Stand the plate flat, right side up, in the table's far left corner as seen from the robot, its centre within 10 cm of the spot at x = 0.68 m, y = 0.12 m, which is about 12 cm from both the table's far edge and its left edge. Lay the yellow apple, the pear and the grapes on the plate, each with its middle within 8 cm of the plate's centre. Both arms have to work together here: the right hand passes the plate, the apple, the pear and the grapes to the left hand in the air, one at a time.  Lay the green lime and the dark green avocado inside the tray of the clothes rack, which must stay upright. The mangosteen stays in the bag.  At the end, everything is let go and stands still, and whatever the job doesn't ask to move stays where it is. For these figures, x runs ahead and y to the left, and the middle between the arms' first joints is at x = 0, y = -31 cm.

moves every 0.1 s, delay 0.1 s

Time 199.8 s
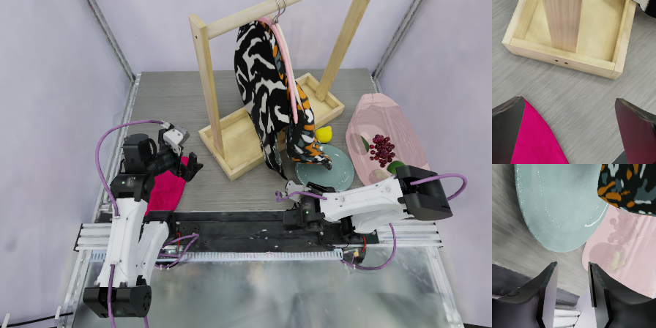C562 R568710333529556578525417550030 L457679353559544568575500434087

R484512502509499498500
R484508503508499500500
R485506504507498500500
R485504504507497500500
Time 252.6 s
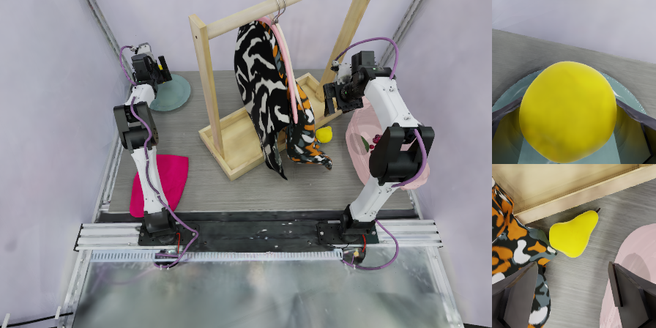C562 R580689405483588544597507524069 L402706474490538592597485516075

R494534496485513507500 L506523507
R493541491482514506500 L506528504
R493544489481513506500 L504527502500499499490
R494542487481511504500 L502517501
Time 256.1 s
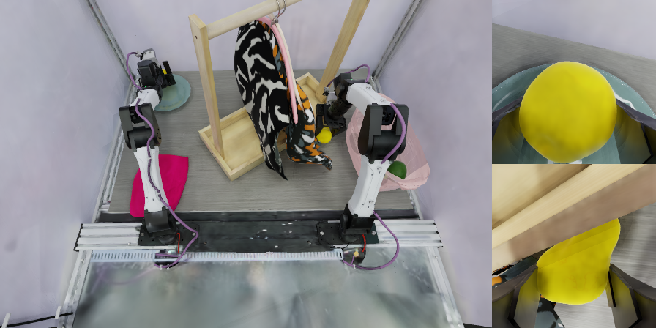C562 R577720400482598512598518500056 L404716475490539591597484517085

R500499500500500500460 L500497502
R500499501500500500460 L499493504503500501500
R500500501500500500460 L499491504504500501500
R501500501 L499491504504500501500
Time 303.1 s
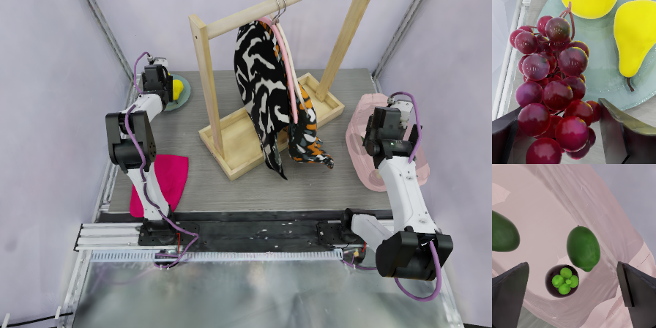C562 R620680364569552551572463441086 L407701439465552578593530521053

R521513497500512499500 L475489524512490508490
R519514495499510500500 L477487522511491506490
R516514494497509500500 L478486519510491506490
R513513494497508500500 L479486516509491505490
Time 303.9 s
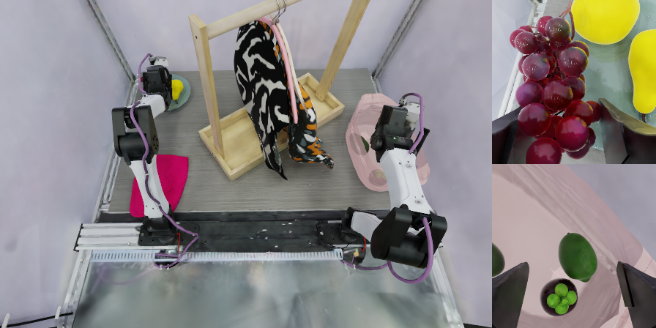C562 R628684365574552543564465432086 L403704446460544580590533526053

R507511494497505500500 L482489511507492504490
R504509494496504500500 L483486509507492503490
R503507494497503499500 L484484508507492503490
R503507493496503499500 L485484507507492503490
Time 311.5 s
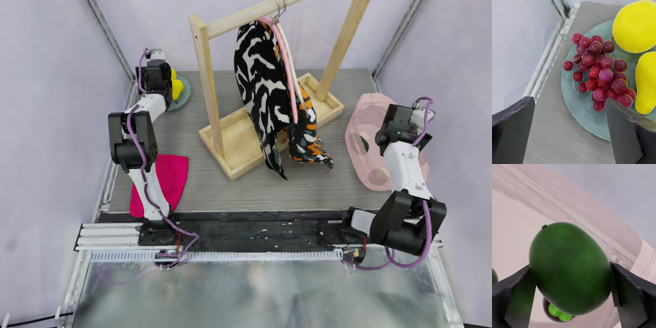C562 R631685364577554535554475420068 L404690440451536579586532539068

R480482516501489501490 L503493495
R477481522498487503490 L503492496
R473478528497484503490 L503490497
R470482528496483503490 L503489498
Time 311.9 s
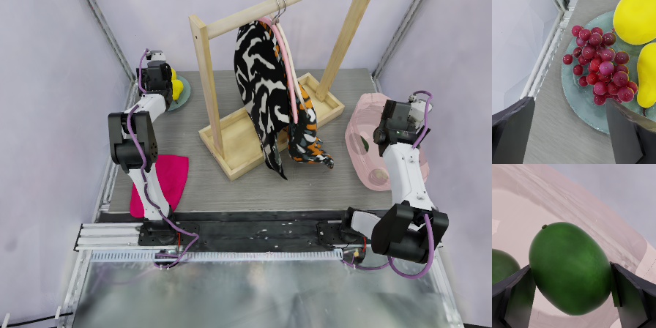C562 R626678370572553545562479425068 L404691439451539578586533538068

R469490527494482503490 L502489499
R467494527493481504490 L501493500
R467494528493481504490 L500498501
R467493528494482503490 L500502501
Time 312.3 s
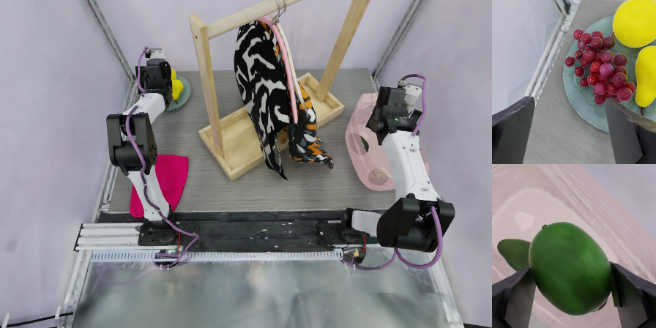C562 R617675379561557554575479438068 L405687439451537579586533538068

R465495529494481503490 L500503501
R464496529495481503490 L500503501
R465496529495481503490 L500503501
R463497530495481503490 L500503501
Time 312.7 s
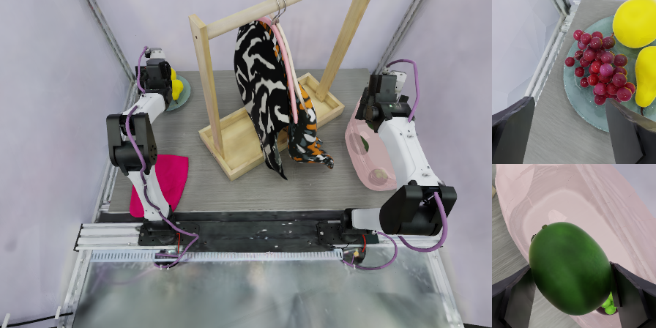C562 R607673389549561562586479453068 L405687439451537579586533538068

R462498531495481503490 L500502501
R462499530496481503490 L500502501
R462501530496480503490 L500503501
R461502530496480503490 L500503501
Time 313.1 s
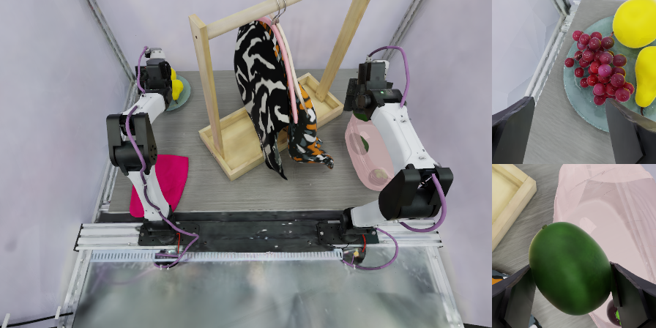C562 R597672399536565567593480469068 L405687439451537579586533538068

R460502532496480503490 L500502501
R459504533496480504490 L500502501
R460507532496480504490 L500502501
R461508531496480504490 L500502501
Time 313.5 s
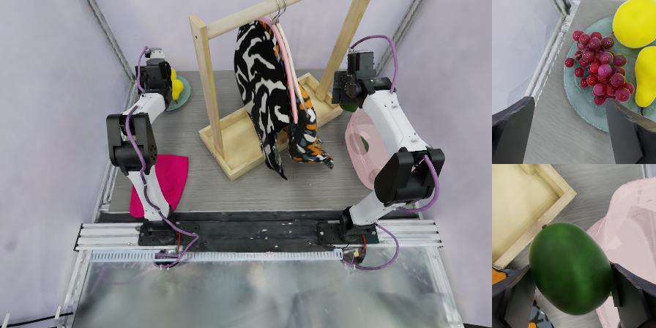C562 R586674409522568570598483486068 L405687439451537579586533538068

R470506521497484502490 L500502501
R469507522497485502490 L500502501
R468508524498484502490 L500502501
R464509531498482503490 L500502501
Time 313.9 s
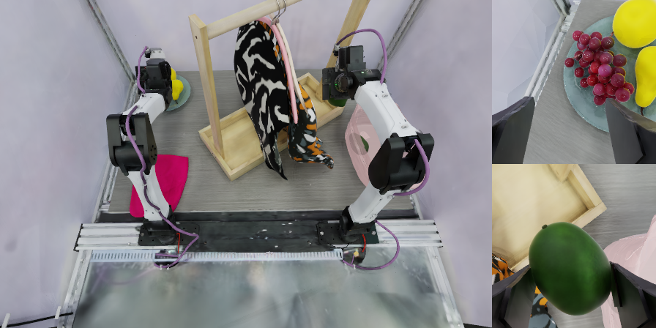C562 R579676417511571569599485500068 L405687439451537579586533538068

R470509524498485503490 L500502501
R471512524499485503490 L500502501
R470512525500485503490 L500502501
R466513532500483503490
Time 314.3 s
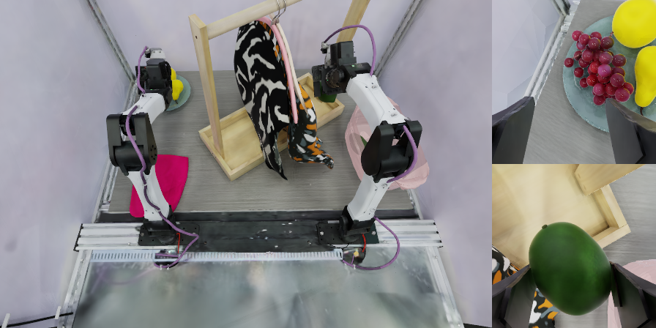C562 R572682424501574567599488512068 L405688439451537579586533538068

R470510527501486503490
R471512527502486503490
R472514527502485504490
R469514535503484504490
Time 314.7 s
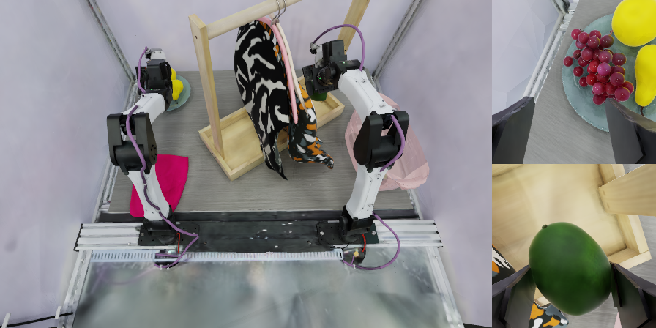C562 R566688431492576564597491523068 L405688439451538579587533538068

R473511530504486504490
R474516527503487504490
R475518526503487504490
R474519533505486505490
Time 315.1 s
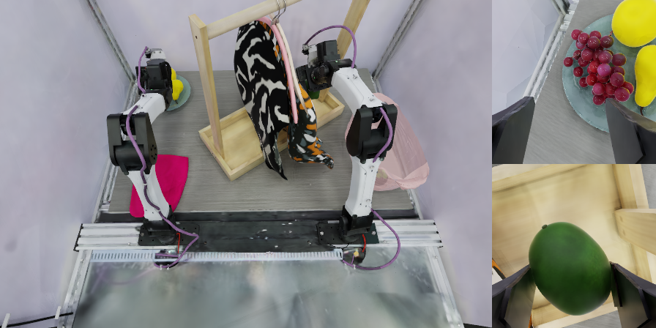C562 R561695439483576563594494533068 L405688439451537579587533538068

R479526534505487505490
R484529529504489505490
R489521523505491504490
R493514519506494504490
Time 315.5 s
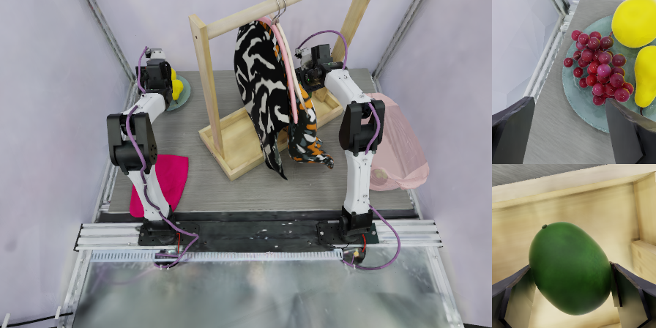C562 R556707446475576560591497541068 L405688439451537579586533538068

R495507515506496503490
R497507513506497503490
R498508509504497502490
R498514505502497501490
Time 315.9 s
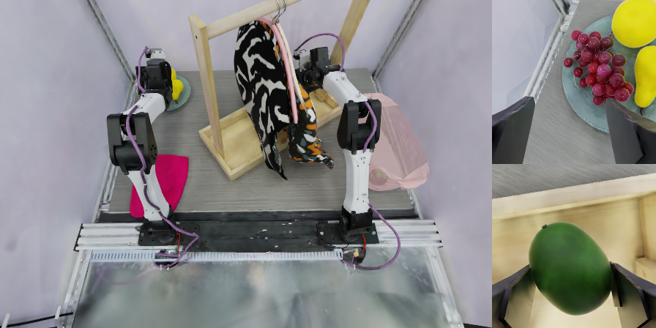C562 R555707450473573563590497543068 L405688439451537579586533538068

R498518501
R498520500
R498520499
R498520500
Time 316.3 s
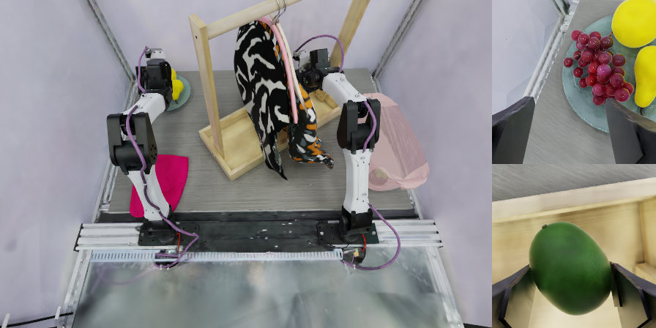C562 R555710450473573563590496543068 L405688439451537579586533538068

R498519500
R498516500
R498513500
R499511500
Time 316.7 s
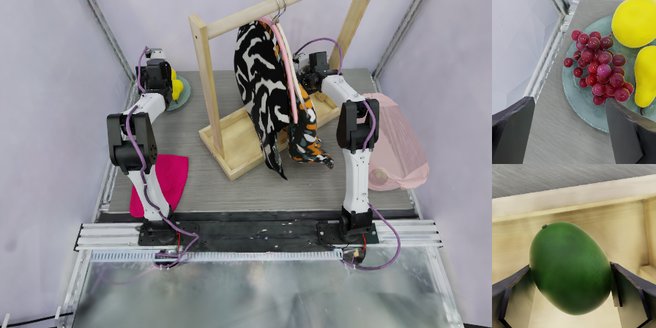C562 R555712450473573563590496543068 L405688439451537579586533538068

R499510499
R498510499
R498510499
R499508499
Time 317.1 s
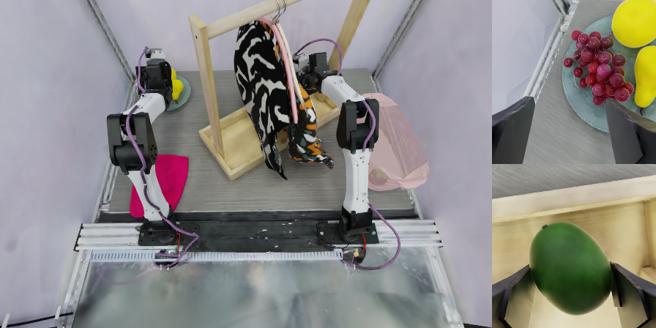C562 R555714450472572563590496544068 L405688439451537579586533538068

R499505500
R500502500
hold
hold
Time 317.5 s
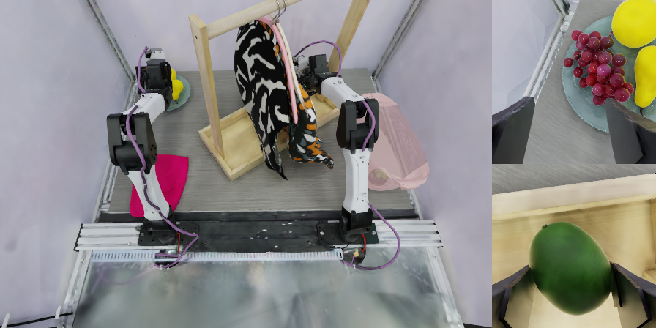C562 R555715450471572563589497545068 L405688439451537579586533538068

hold
hold
R500500499500501500517
R500500499500501500517
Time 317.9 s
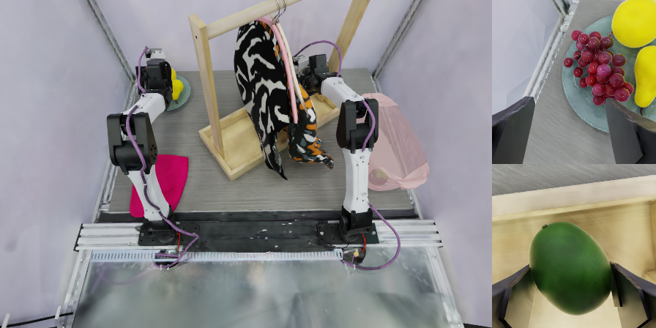C562 R555715450471572563589497545068 L405688439451537579586533538068

R500500499500501500516
R500498500
R500497501
R500497500
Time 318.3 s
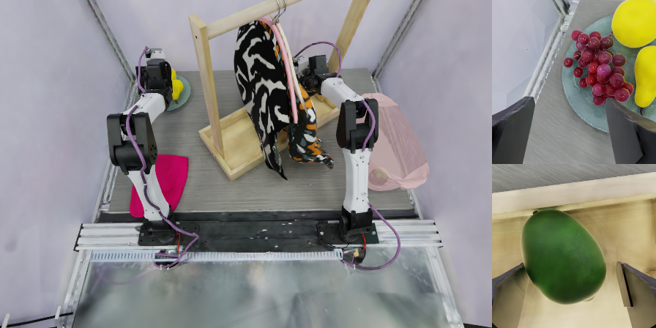C562 R555716450471572563589497545084 L405688439451537579586533538068

R500497500
R503487495
R505476490
R507461483
R510443478
R514428467503501500500
